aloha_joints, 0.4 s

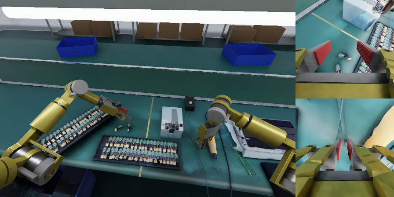R joints -58 76 -146 89 34 -96 -148, 472 -303 28, 0 0 -100, 36 -93 0, 15. L joints -129 -93 115 -65 -44 74 41, 625 125 119, 19 -63 -75, -92 -39 9, 63. Torso joints 348. Base. Camera 60 1 781, 73 0 -68, -1 -100 -1
[-2.250, -1.630, 2.013, -1.138, -0.768, 1.292, 0.717, 0.75, -1.005, 1.320, -2.540, 1.551, 0.599, -1.679, -2.583, 0.18, 0.348, 0.000, 0.000, 0.000]

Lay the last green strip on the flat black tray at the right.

[-2.250, -1.630, 2.013, -1.138, -0.768, 1.292, 0.717, 0.78, -0.987, 1.306, -2.564, 1.539, 0.624, -1.656, -2.714, 0.20, 0.348, 0.000, 0.000, 0.000]
